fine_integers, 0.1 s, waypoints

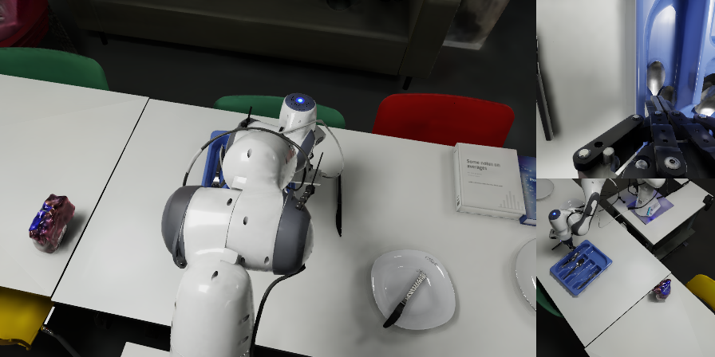R 674 -10 77, 0 3 -100, -14 99 3, 0. Camera 12 -95 1110, 53 12 -84, 22 -98 0
67403,-1017,7746,-2123,31268,512,9

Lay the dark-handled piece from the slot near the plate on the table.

68234,160,7699,-2402,31331,53,0
